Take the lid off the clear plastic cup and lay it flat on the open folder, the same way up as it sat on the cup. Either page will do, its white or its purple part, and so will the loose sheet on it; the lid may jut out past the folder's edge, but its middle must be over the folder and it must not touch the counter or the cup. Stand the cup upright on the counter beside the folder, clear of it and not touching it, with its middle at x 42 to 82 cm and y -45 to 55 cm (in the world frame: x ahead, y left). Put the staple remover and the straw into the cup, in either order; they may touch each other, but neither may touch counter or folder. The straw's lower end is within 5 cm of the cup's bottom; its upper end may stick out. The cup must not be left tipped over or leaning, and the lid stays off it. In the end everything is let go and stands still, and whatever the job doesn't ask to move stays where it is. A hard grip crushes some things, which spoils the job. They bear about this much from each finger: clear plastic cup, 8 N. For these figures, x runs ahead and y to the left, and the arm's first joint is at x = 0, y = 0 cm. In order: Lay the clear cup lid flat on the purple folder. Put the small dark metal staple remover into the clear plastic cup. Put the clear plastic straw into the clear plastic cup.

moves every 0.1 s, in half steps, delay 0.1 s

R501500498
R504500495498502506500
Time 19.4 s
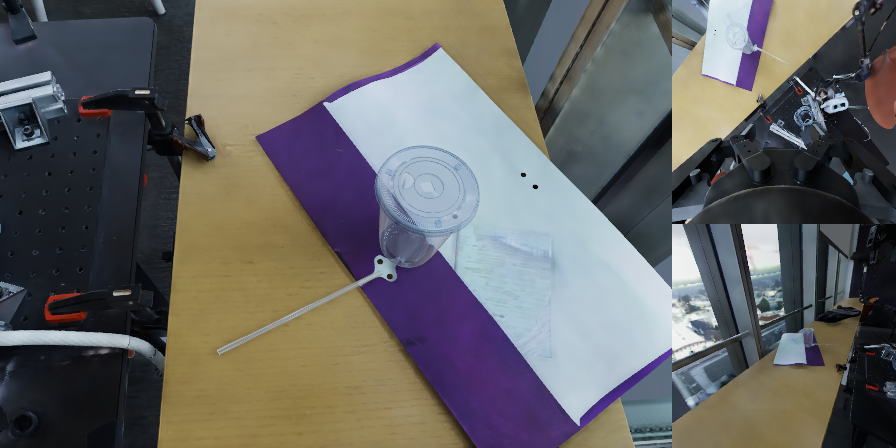C562 R441523320497600500437498422085

R510500490496504515500
R517502486492506522500
R524504481490506528500
R532506477485506531500
R542508475479506537500
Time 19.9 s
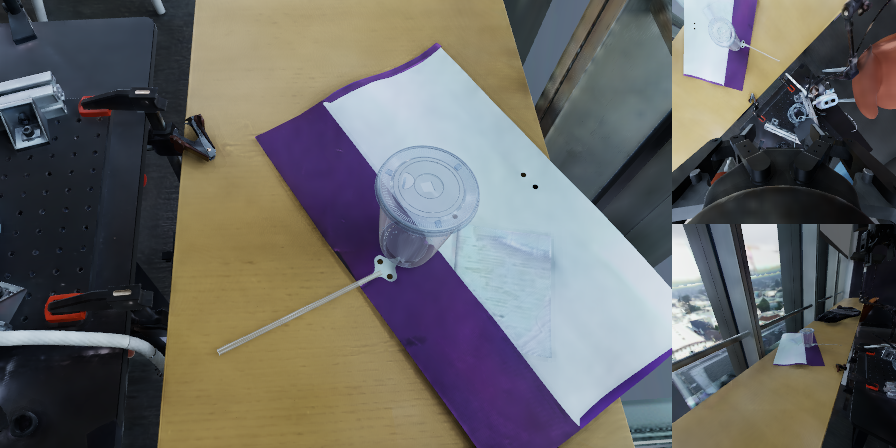C562 R445523316484599495436485425085

R552512475474506541500
R563518477470504543500
R575524479464500543500
R586532483460496542500
R597542489456492541500
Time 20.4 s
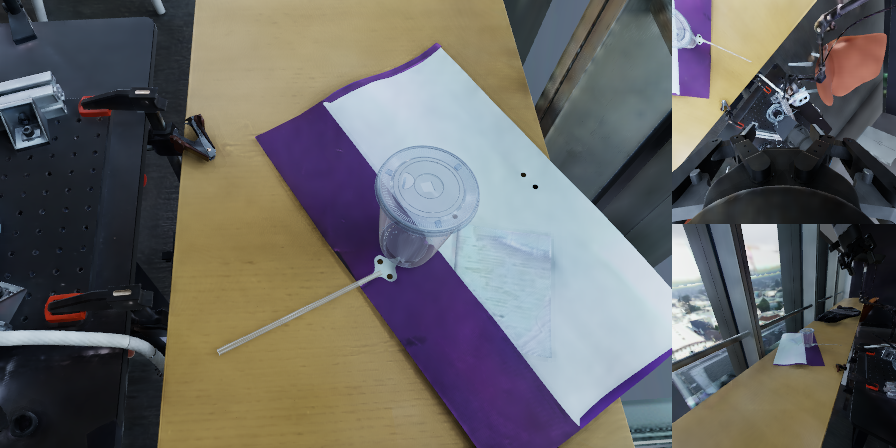C562 R459526311454585474444450434085

R608554498453488539500
R615566509449482536500
R621580520448476532500
R624594532449470528500
R623606542451466525500
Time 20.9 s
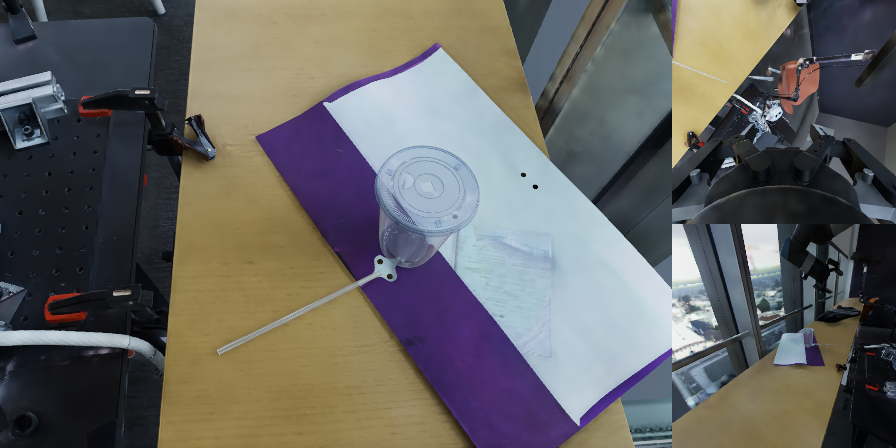C562 R485540312440553440470415456085

R619618554455462520500
R610628562458460517500
R598636570461458512500
R587638574465456510500
R573638575471458510500
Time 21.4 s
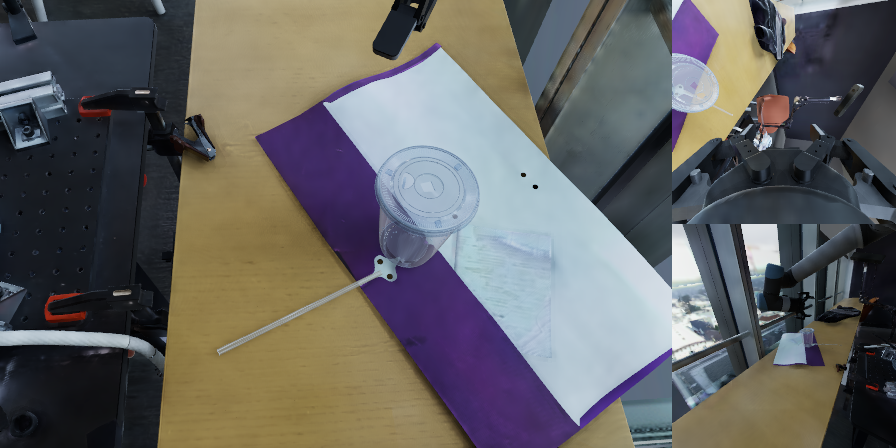C562 R510567324458520412491402482085

R559634572477460509500
R545626568481464508500
R533612561485468506500
R522594549489474504500
R513570537492480504500
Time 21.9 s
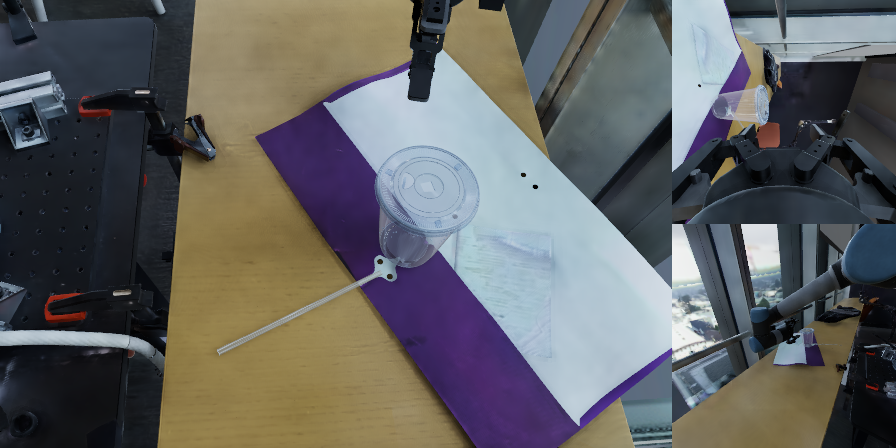C562 R522595339485503401499400498085

R507544524496488502500
R501522511499494502500
R497510503
R497504500
hold
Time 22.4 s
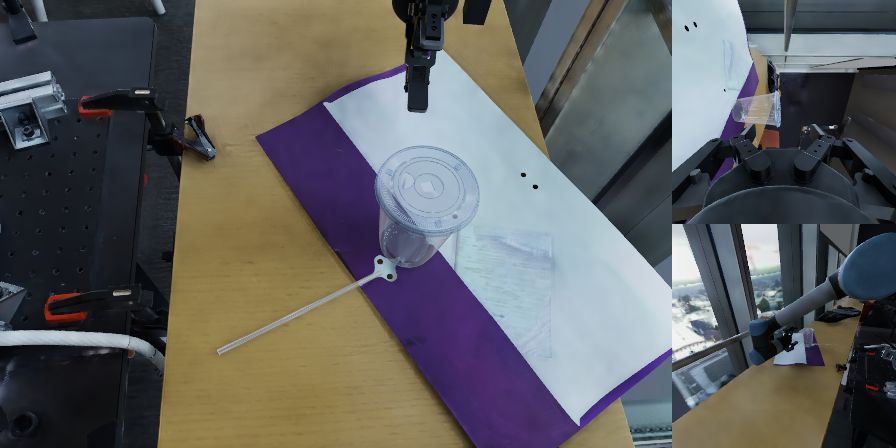C562 R524603343492500400499400500085

hold
R499504492499500502476
R501508480499500502476
R501510470499500502477
R501512464500500500467
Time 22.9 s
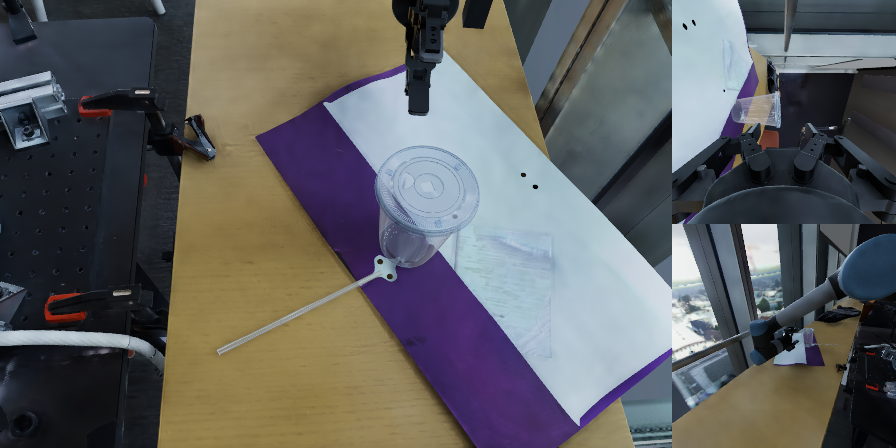C562 R524603341492500400500400500066

R501508464500500500476
R502506466500502500476
R503502477500502500491
R503502477501502498490
R502504476500500500491
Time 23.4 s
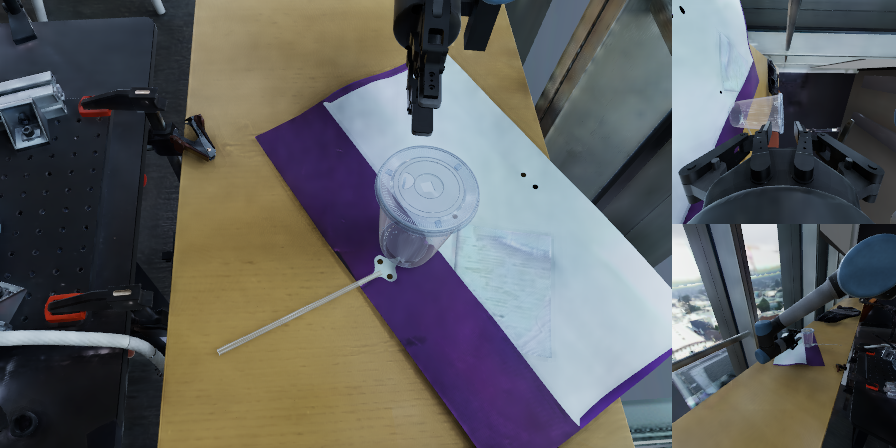C562 R524606335492500400500400500037

R501502477500500500491
R501498480
R500498482
R499496479
R499496479
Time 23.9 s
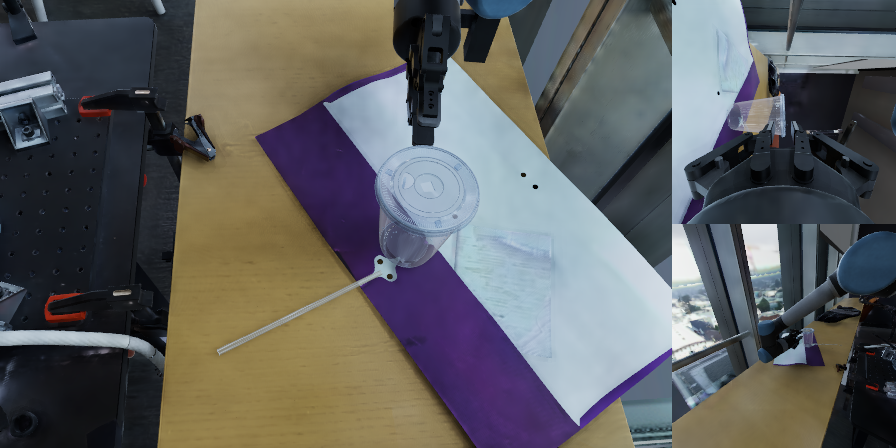C562 R524606332492500400501400500028

R500496484
R500496484
R501496486
R501494483
R502494488
